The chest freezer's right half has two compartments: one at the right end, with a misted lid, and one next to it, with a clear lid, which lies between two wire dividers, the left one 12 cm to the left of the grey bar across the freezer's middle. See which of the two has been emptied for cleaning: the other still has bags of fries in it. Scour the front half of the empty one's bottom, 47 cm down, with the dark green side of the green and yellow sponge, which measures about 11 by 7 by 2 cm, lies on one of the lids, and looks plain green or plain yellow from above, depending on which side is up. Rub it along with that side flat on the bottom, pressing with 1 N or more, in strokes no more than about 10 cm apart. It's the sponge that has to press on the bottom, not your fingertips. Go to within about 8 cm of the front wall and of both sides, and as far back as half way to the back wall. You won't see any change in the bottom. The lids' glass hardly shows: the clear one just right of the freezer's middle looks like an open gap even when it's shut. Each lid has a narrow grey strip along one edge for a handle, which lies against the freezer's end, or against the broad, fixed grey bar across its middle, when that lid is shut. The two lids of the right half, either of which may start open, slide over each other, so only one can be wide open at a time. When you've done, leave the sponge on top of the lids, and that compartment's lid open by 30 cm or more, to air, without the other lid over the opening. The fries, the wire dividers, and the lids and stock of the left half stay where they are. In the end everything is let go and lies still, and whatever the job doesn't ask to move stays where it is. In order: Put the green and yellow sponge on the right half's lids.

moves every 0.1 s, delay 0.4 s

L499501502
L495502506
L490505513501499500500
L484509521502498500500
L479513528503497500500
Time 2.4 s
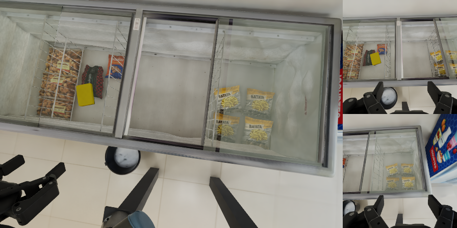C583 R606583211506588547599502485087 L428580237509587548599499485088

L474516534503497501500
L471520538503497501500
L468524542503497501500
L466529544504496500500
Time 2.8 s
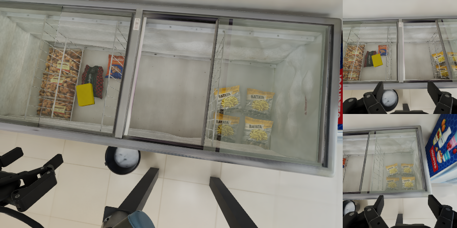C583 R606583211506588547599502485087 L424582242508587549599499486088

L464533545505496500500
L463538545505495500500
L463541544505495500500
L464545543505495500500
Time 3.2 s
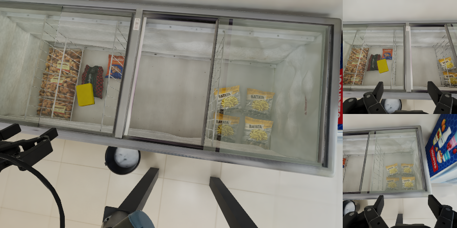C583 R606583211506588547599502485087 L412591258505584553600501490088

L465548540506495501500
L468552537506495501500
L470553533506495500500
L473555529506495500500
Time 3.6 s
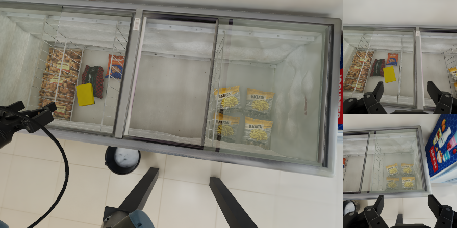C583 R606583211506588547599502485087 L401603272502581558600501495088

L476555525506495500500
L480555520506495500500
L482554515506495500500
L486552510506496500500
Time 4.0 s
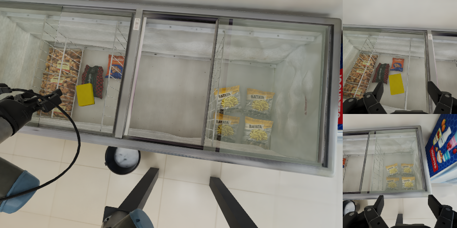C583 R606583211506588547599502485087 L389622286497576564600502502088

L489550506506496500500
L492547503506496500500
L495544500506496500500
L498540497505496500500
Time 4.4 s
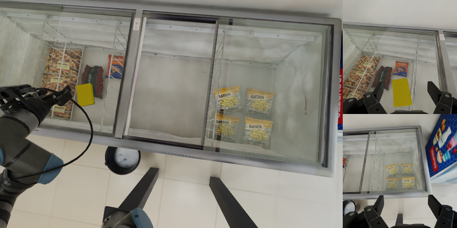C583 R606583211506588547599502485087 L382641293493571570600502508088

L500536495505497500500
L501531494505497500500
L502527493504497500500
L503523493503498499500
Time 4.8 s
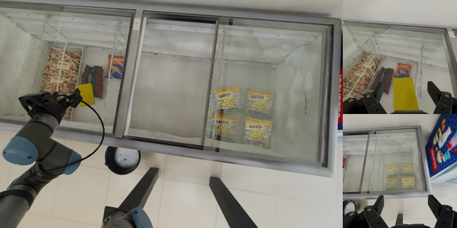C583 R606583211506588547599502485087 L380660293489565575599502513088

L503519494503498500500
L502515495503499500500
L502510496
L501506497
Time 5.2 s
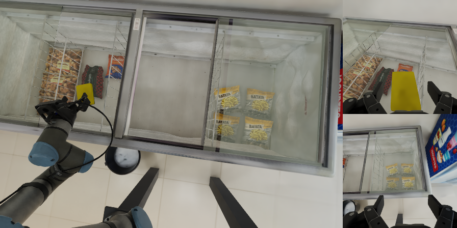C583 R606583211506588547599502485087 L380669291487561578599501516088

L501503499
L500501499
hold
hold
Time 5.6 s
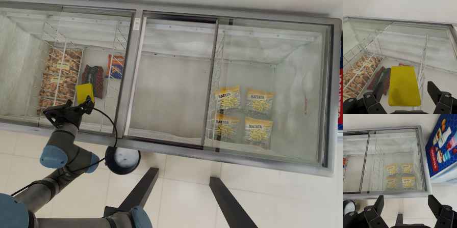C583 R606583211506588547599502485087 L381673290486559579598500518088

hold
hold
L498505500501499500500
L498511499
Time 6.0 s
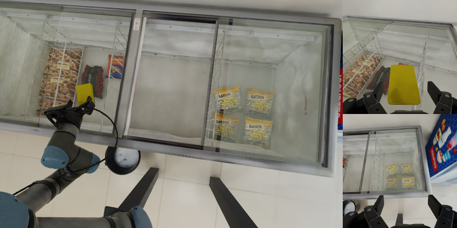C583 R606583211506588547599502485087 L381674289486559579598500518088

L498517498
L499518498
L499517499
L500512500
L500510500
L500510500
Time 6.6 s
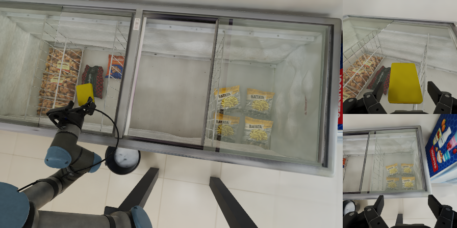C583 R606583211506588547599502485087 L381678289485558580598500519088

L500509500
L500506500
L500505500
L501505500500500500486
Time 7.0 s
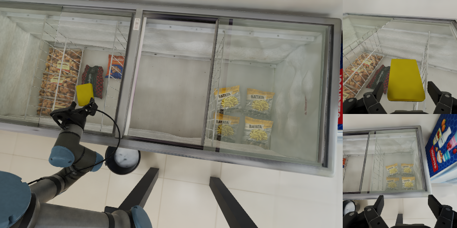C583 R606583211506588547599502485087 L381682289485558580598500519088

L501503500500500500486
L501501500500500500487
hold
hold
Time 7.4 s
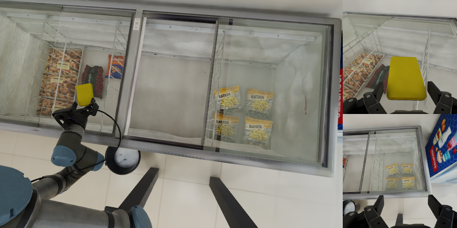C583 R606583211506588547599502485087 L380684289485558580598500519087

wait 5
L500500500500500500478
L500500500500500500478
L500500500500500500479
L500500500499500499488
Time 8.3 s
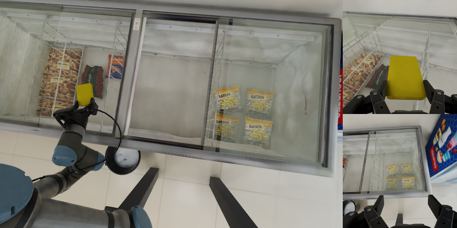C583 R606583211506588547599502485087 L381684289485558580598500519074

L500500500500500499488
L500499500500500500488
L500495500
L499492499
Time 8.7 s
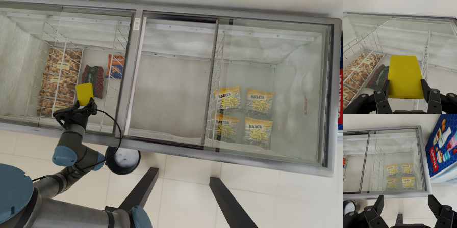C583 R606583211506588547599502485087 L381684289485558580598500519065

L499487500
L499484500
L500482500
L500482500
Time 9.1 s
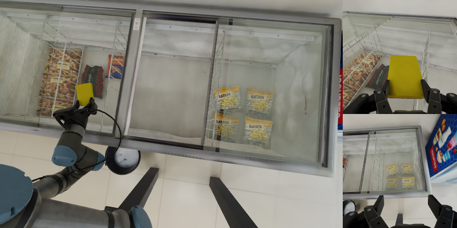C583 R606583211506588547599502485087 L381684289485558580598500519065

L500488500
L499494501
hold
hold
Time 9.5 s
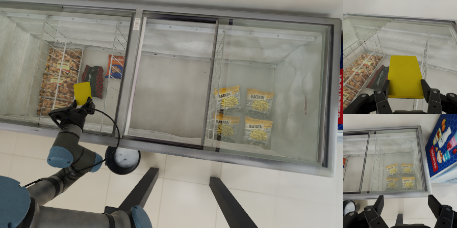C583 R606583211506588547599502485087 L381679289485559580598500519065

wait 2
L502498502500500499490
L509497506500499497490
L520495513500498495490
L531493520499498493490
L542490525499497491490
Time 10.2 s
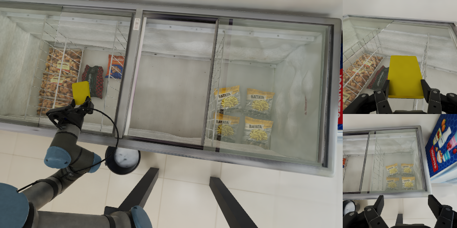C583 R606583211506588547599502485087 L381677289485559580598500519065

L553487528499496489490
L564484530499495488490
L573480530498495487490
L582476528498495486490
